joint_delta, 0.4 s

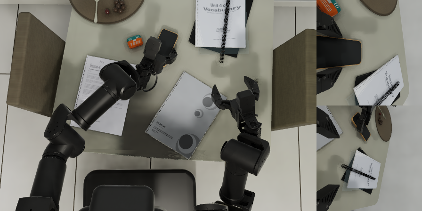R joints 3 -15 -21 -139 11 73 50, 489 -348 143, 80 22 -56, 28 -96 3, 108. L joints -59 2 -61 -57 68 40 31, 651 -112 28, 64 -27 -72, -38 -92 1, 74. Camera 186 -93 1418, 16 0 -99, 1 -100 0

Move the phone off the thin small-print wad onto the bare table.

L497490483539490478478459
